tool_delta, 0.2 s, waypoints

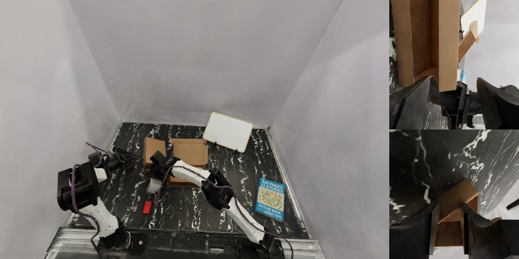R -216 853 454, -57 81 10, -82 -58 0, 33. L -306 776 489, 65 23 73, 24 -97 9, 64. Camera 887, 2 73 68, 100 -3 0

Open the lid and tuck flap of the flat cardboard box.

R510495510502502500498 L500499502500498501501
